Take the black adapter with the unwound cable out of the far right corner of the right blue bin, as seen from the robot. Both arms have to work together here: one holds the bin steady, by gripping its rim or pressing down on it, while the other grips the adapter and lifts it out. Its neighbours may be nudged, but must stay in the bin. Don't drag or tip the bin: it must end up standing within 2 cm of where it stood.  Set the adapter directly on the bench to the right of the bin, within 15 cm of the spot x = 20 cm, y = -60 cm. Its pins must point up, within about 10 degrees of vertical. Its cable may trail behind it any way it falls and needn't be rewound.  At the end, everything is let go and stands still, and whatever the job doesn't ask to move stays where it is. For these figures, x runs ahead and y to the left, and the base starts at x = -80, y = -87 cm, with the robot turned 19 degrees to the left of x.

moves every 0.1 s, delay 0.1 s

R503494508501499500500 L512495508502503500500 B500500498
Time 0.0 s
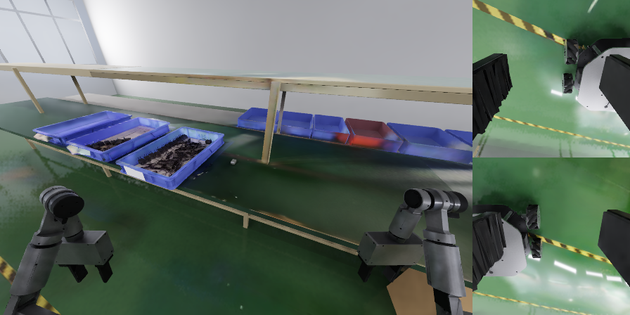C532 R613650308500599484600500501072e621625271 L390650306500598481600500499071e384626272 E500532

R507487515503499500500 L525490518505506499500
R510481523504498500500 L535485525507509498500
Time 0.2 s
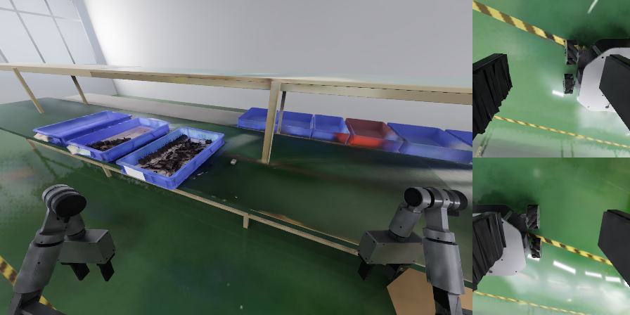C532 R614648311500599486600500502072e622623274 L394648309499599484600500495072e387625275 E500532

R512477528505497500500 L542481529508510498500
R513474531506497500492 L544480531509510498493
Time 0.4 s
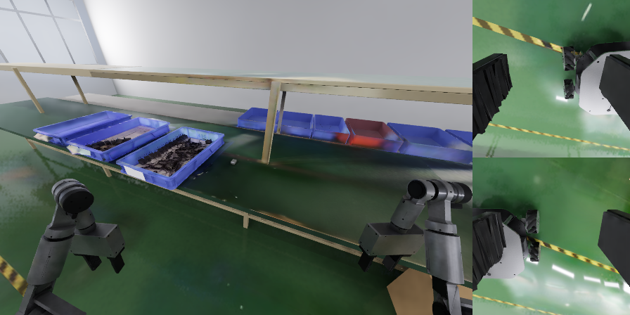C532 R616643317500599489600501505072e624621279 L403644315500600490599499488072e392624280 E500532

R513474531505497499492e517479525 L544481532509511498493e517486526
R512475530505497499495e517479523 L544481531509511499495e515484525
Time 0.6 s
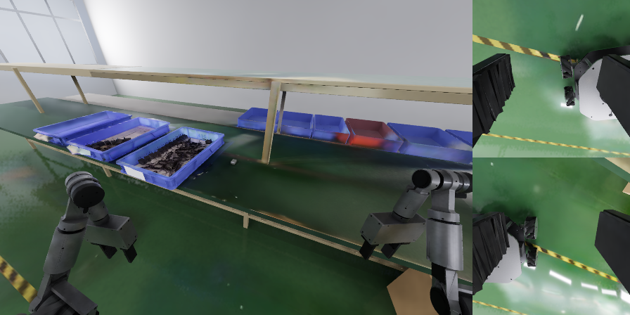C532 R619638323499600493600501508065e627616284 L412640321501600497598499479066e396621286 E500532

R512476528505497500500 L542480530509511499500
R510481522504498500500 L534484524507508498500
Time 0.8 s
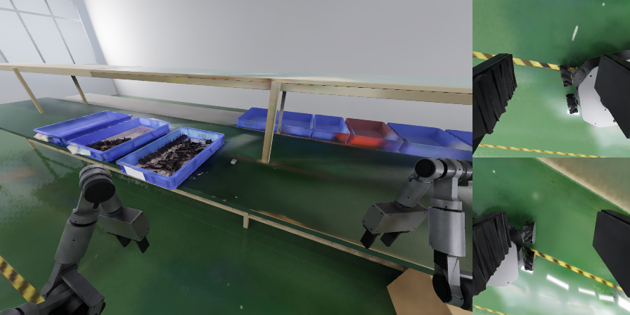C532 R621633330499600497599501511063e629613289 L421636328501600503596500472063e399618290 E500532

R508486516503499500500 L527488518505506499500
R505493508 L515493510503504500500
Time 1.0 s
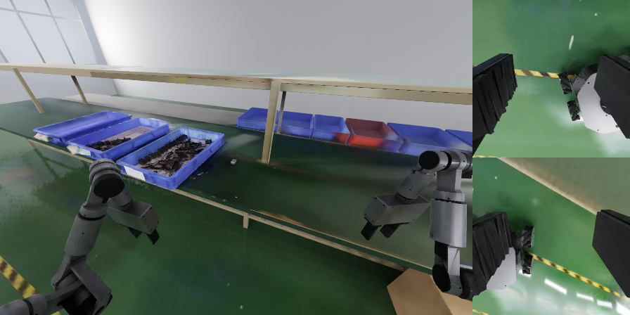C532 R622630333499600500599501513063e630610291 L426633332502600507594500467063e402616293 E500532

R502498502 L505497503
L502499501
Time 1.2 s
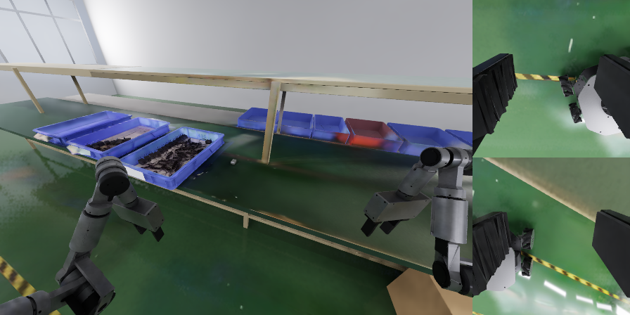C532 R622629334499600500599501513063e630609292 L427633332502600507594501466063e403615294 E500532

R502500500 L502499501
R502500499 L502499501
R502499499
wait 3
B505502502
B509503505
B514505508
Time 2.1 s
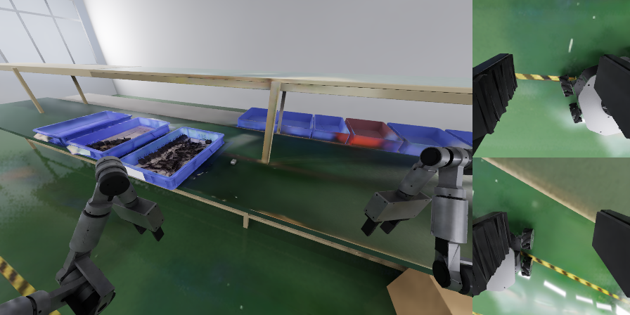C532 R622629334499600500599501513063e630609292 L428633332502600508594501466063e403615294 E500532

B517507509
B518508510
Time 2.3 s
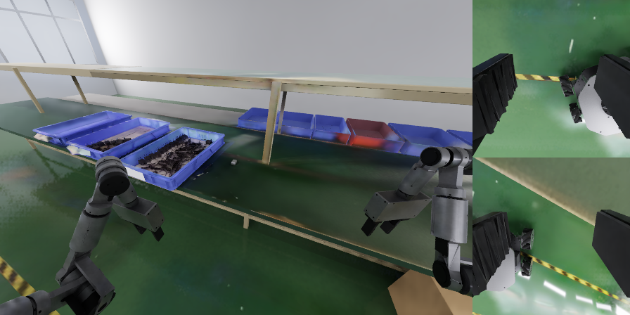C532 R623629334499600500599501513063e630609292 L428633332502600508594501466063e403615294 E500532

B518508511
B518508511
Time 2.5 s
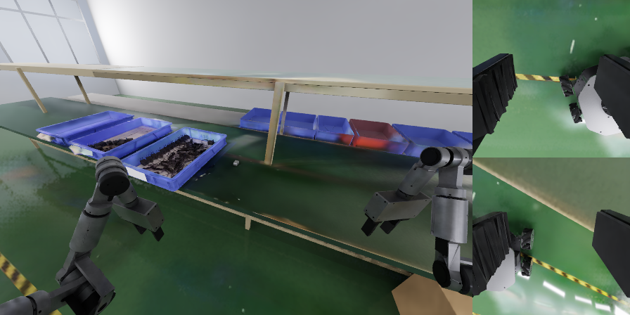C532 R623629334499600500599501513063e631609292 L428633332502600508594501466063e403615294 E500532

B518508510
B518508510
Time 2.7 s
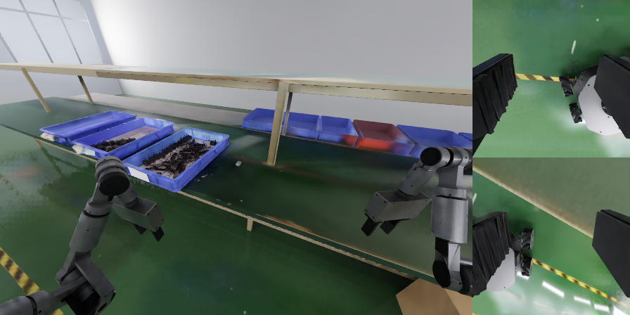C532 R623629334499600500599501513063e631609292 L428633332502600508594501466063e403615294 E500532

B518508510
B517508510
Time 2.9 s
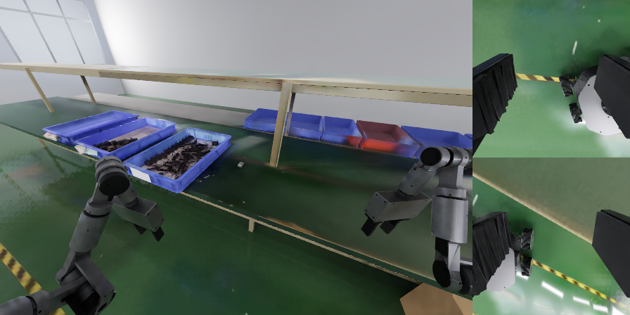C532 R623629334499600500599501513063e630609292 L428633332502600508594501466063e403615294 E500532

B517508510
B517508510
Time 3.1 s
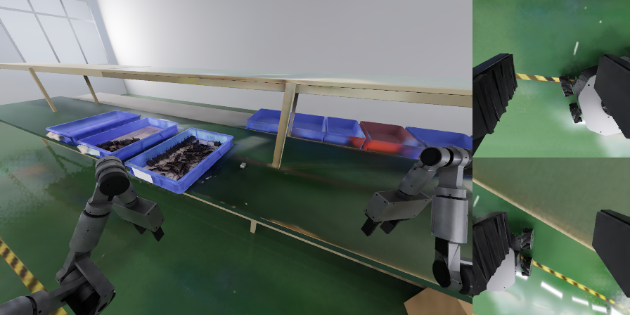C532 R623629334499600500599501513063e631609292 L428633332502600508594501466063e403615294 E500532

B518507511
B518507510
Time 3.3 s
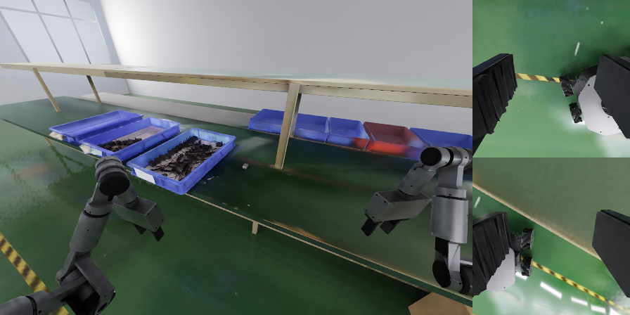C532 R623629334499600500599501513063e631609292 L428633332502600508594501466063e403615294 E500532

B518507510
B518508510
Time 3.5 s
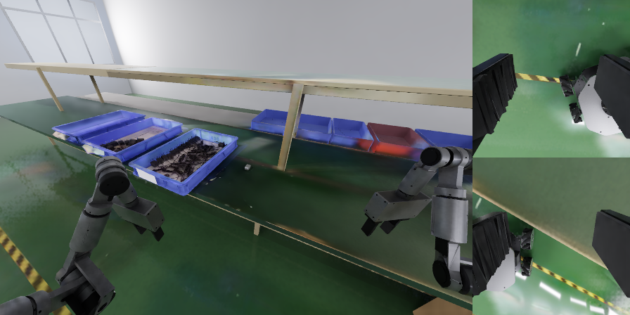C532 R623629334499600500599501513063e630609292 L428633332502600508594501466063e403615294 E500532

B518508510
B518508511
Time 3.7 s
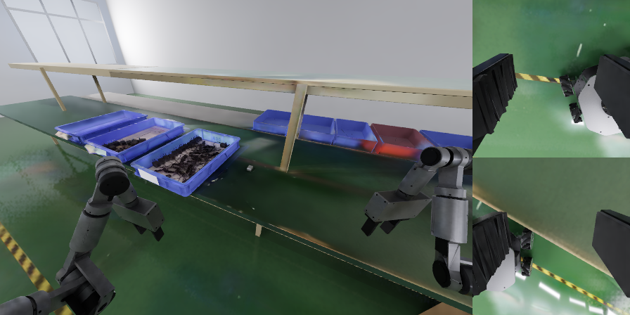C532 R623629334499600500599501513063e630609292 L428633332502600508594501466063e403615294 E500532

B518508511
B518508510
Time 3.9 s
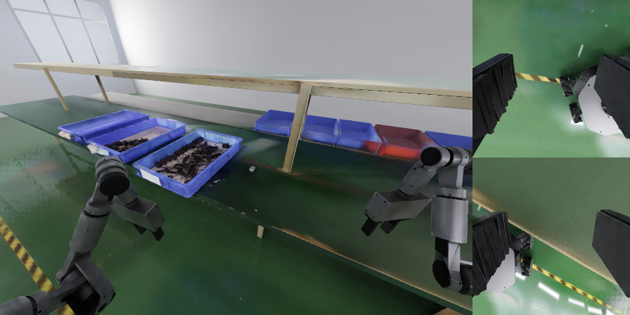C532 R623629334499600500599501513063e631609292 L428633332502600508594501466063e403615294 E500532

B517508510
B517508510
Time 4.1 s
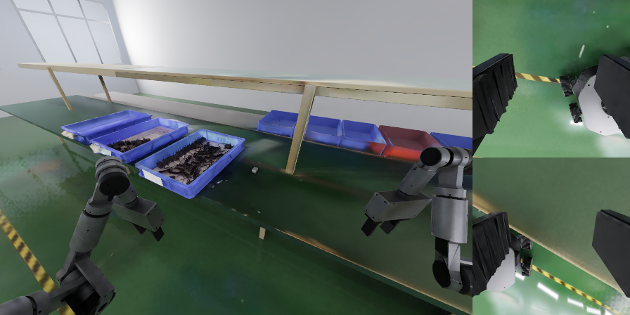C532 R623629334499600500599501513063e630609292 L428633332502600508594501466063e403615294 E500532

B517508511
B518507511
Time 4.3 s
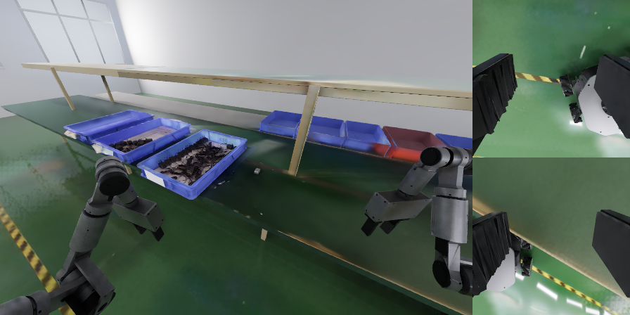C532 R623629334499600500599501513063e630609292 L428633332502600508594501466063e403615294 E500532

B518507510
B518507510
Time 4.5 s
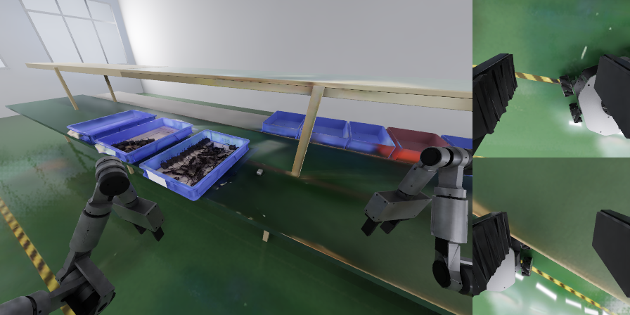C532 R623629334499600500599501513063e631609292 L428633332502600508594501466063e403615294 E500532

B518508510
B518508510
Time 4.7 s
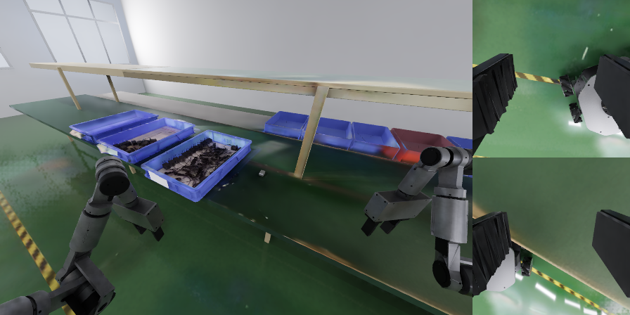C532 R623629334499600500599501513063e630609292 L428633332502600508594501466063e403615294 E500532

B518508511
B518508511
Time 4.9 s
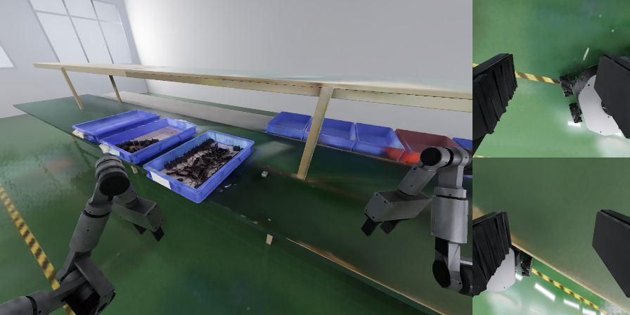C532 R623629334499600500599501513063e630609292 L428633332502600508594501466063e403615294 E500532

B518508510
B518508510
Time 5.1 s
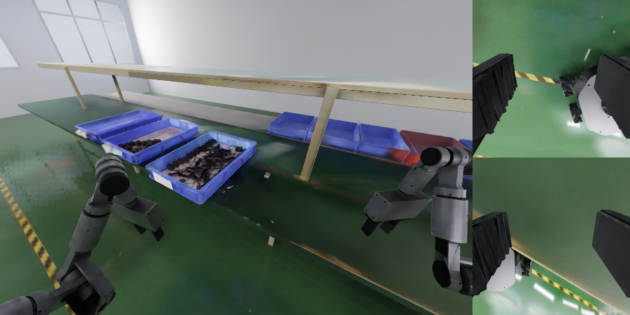C532 R623629334499600500599501513063e631609292 L428633332502600508594501466063e403615294 E500532

B518507510
B518507510
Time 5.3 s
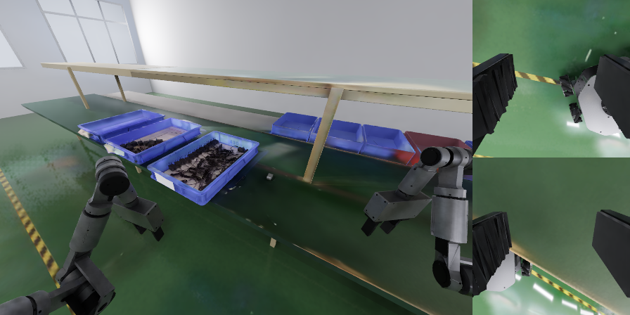C532 R623629334499600500599501513063e631609292 L428633332502600508594501466063e403615294 E500532

B518507511
B517508511
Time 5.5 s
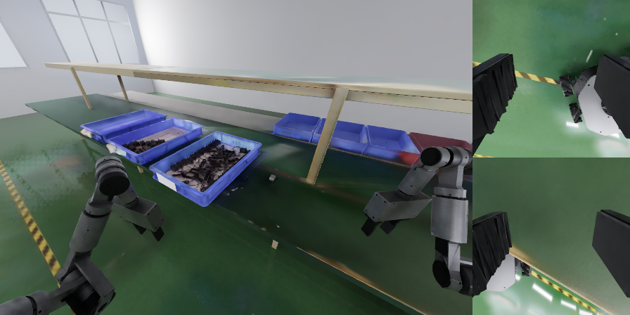C532 R623629334499600500599501513063e630609292 L428633332502600508594501466063e403615294 E500532

B518508510
B518508510
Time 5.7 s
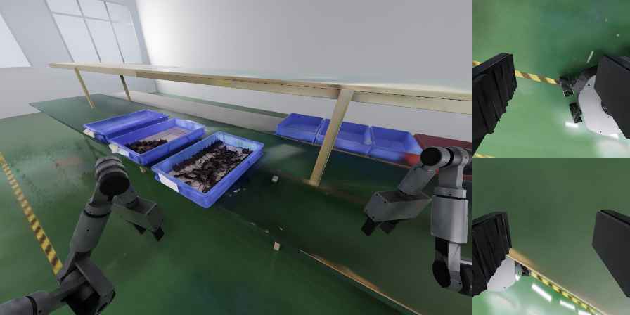C532 R623629334499600500599501513063e631609292 L428633333502600508594501466063e403615294 E500532

B518508510
B518508510
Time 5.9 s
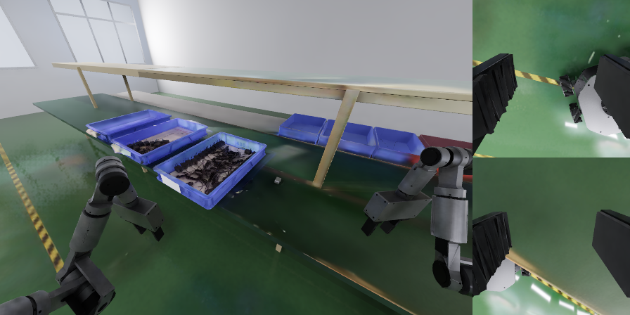C532 R623629334499600500599501513063e630609292 L428633333502600508594501466063e403615294 E500532

B518508510
B518507511
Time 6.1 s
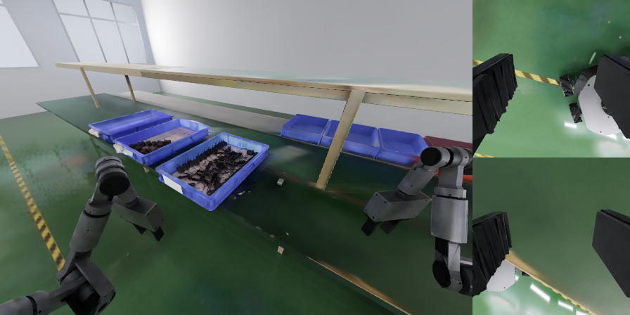C532 R623629334499600500599501513063e631609292 L428633333502600508594501466063e403615294 E500532

B518507511
B518507510
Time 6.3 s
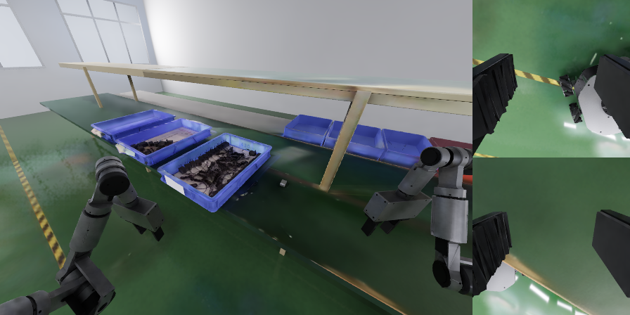C532 R623629334499600500599501513063e630609292 L428633333502600508594501466063e403615294 E500532

B517508510
B517508510
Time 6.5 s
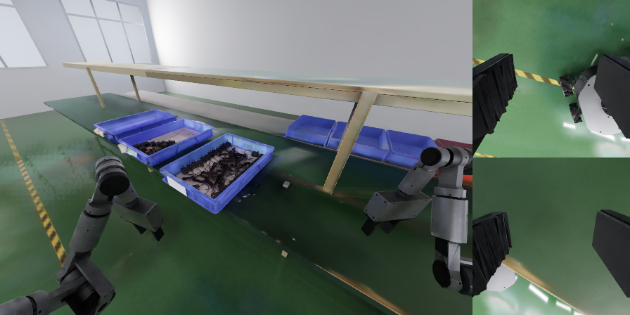C532 R623629334499600500599501513063e630609292 L428633333502600508594501466063e403615294 E500532

B518508511
B518507511
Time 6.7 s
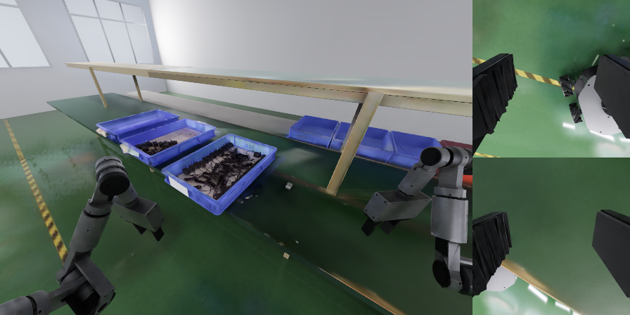C532 R623629334499600500599501513063e630609292 L428633333502600508594501466063e403615294 E500532

B518507510
B518507510
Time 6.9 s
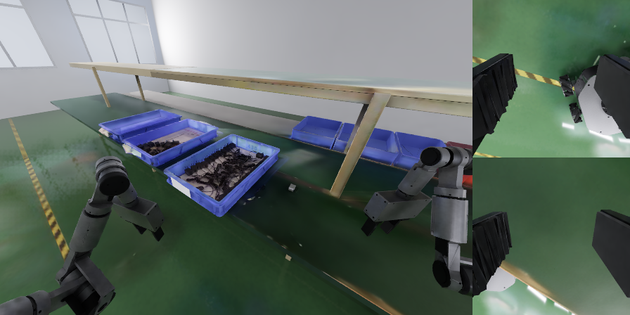C532 R623629334499600500599501513063e631609292 L428633333502600508594501466063e403615294 E500532

B518508510
B518508510
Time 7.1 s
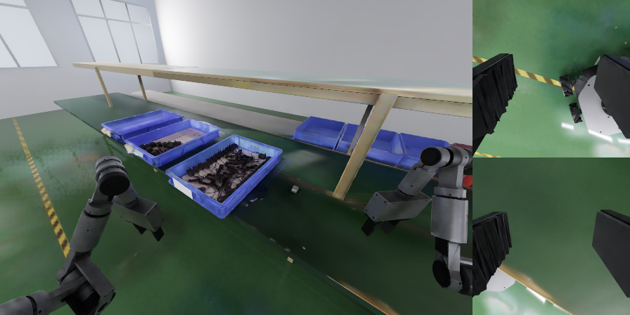C532 R623629334499600500599501513063e630609292 L428633333502600508594501466063e403615294 E500532

B518508510
B518508511
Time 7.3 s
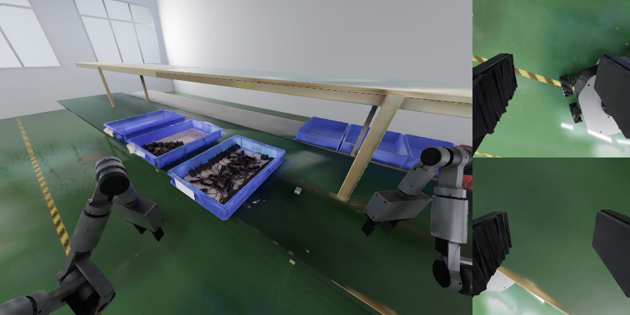C532 R623629334499600500599501513063e631609292 L428633333502600508594501466063e403615294 E500532

B518507511
B518507511
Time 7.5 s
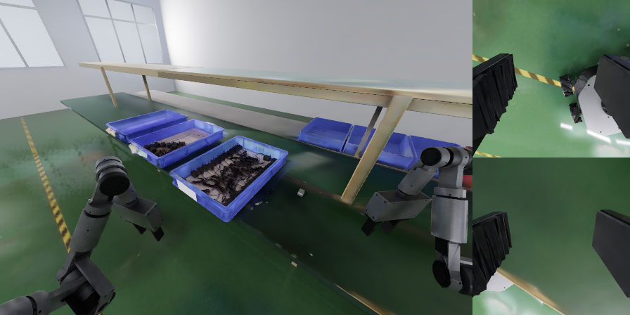C532 R623629334499600500599501513063e631609292 L428633333502600508594501466063e403615294 E500532

B518507510
B518508510
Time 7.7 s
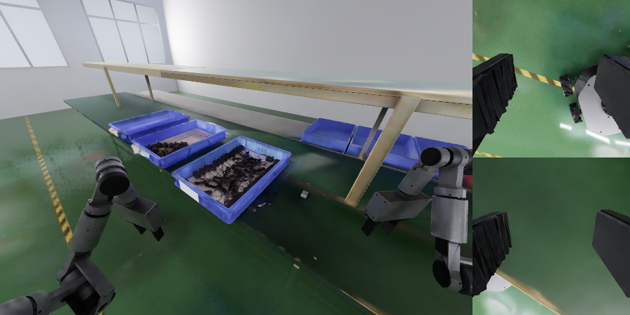C532 R623629334499600500599501513063e631609292 L428633333502600508594501466063e403615294 E500532

B518508510
B518508510
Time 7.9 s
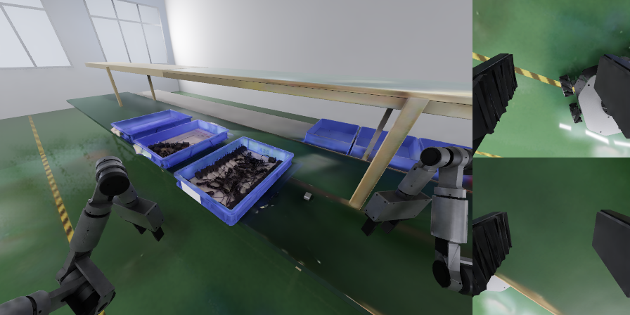C532 R623629334499600500599501513063e630609292 L428633333502600508594501466063e403615294 E500532

B518507510
B518507510
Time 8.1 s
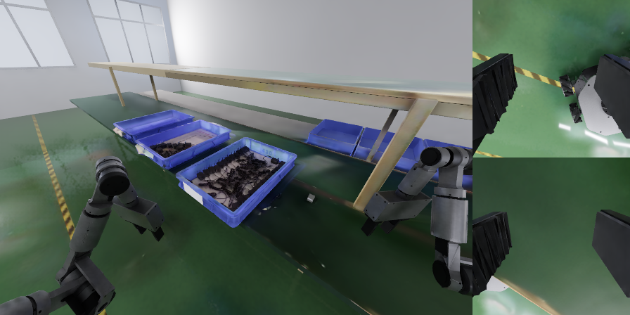C532 R623629334499600500599501513063e631609292 L428633333502600508594501466063e403615294 E500532

B518507511
B518507511
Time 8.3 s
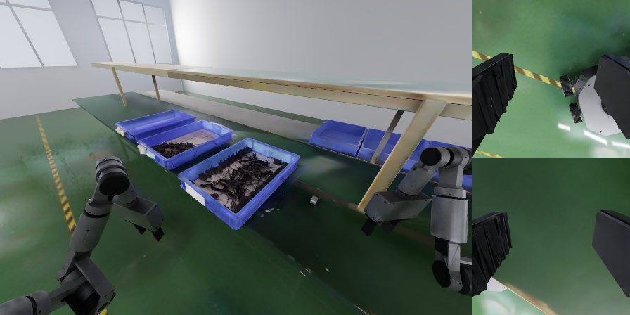C532 R623629334499600500599501513063e630609292 L428633333502600508594501466063e403615294 E500532

B518508511
B518508510
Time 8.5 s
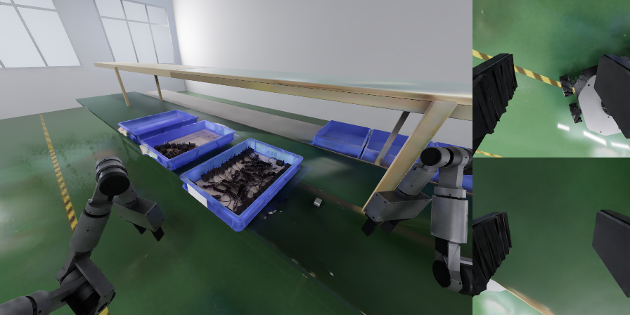C532 R623629334499600500599501513063e630609292 L428633333502600508594501466063e403615294 E500532

B518508510
B518507510
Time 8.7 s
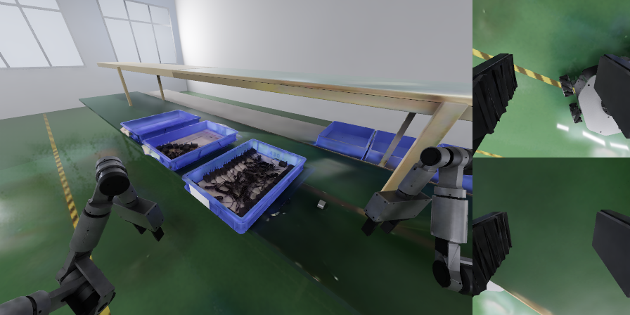C532 R623629334499600500599501513063e631609292 L428633333502600508594501466063e403615294 E500532

B518507510
B518507510
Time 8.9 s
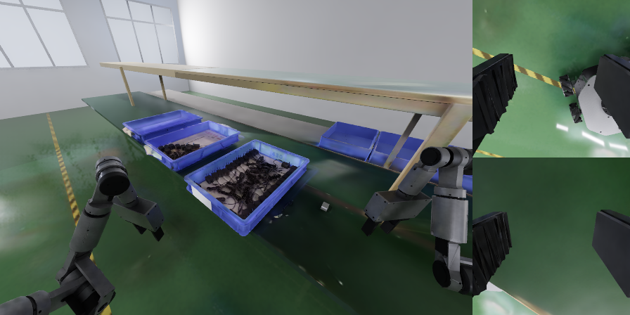C532 R623629334499600500599501513063e630609292 L428633333502600508594501466063e403615294 E500532

B518508510
B518508511
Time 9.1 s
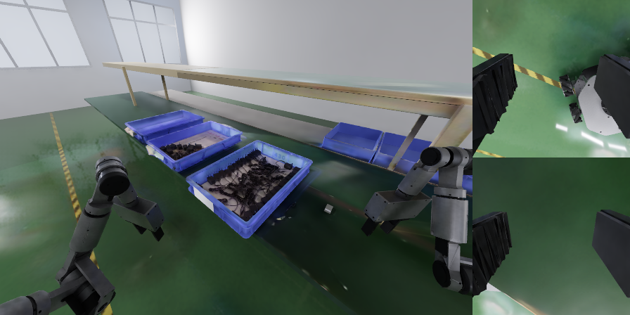C532 R623629334499600500599501513063e630609292 L428633333502600508594501466063e403615294 E500532

B518508511
B518507511
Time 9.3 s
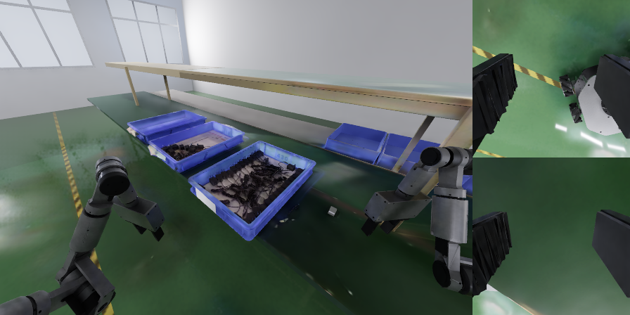C532 R623629334499600500599501513063e631609292 L428633333502600508594501466063e403615294 E500532

B518507510
B518507510
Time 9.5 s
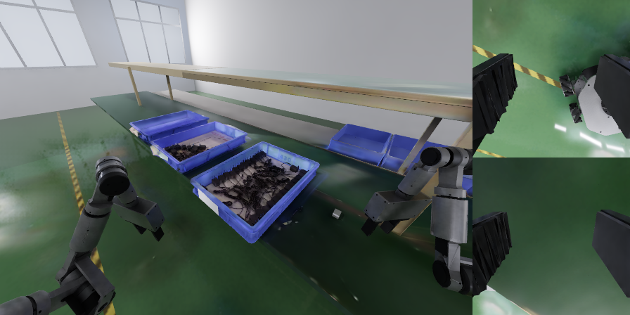C532 R623629334499600500599501513063e631609292 L428633333502600508594501466063e403615294 E500532

B518507510
B518507510
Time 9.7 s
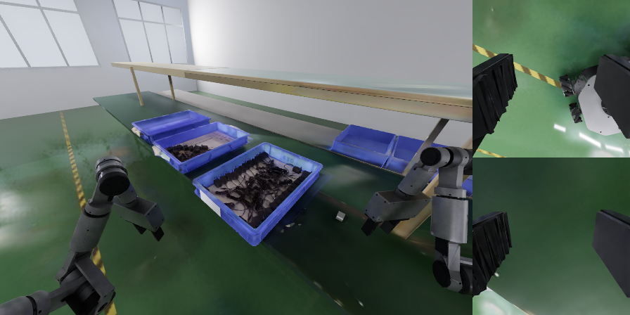C532 R623629334499600500599501513063e630609292 L428633333502600508594501466063e403615294 E500532

B518507510
B518508510
